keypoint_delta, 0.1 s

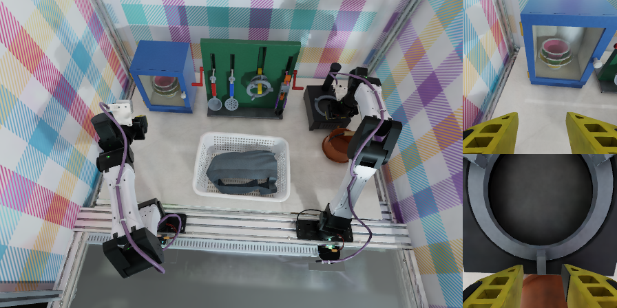R 437 844 616, -1 98 21, 100 0 6, 36. L -330 693 495, -4 42 90, 100 0 4, 43. Camera 944, 0 89 46, 100 0 0

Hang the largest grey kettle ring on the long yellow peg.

R498505503496499500505499501 L500500500505500500496500500
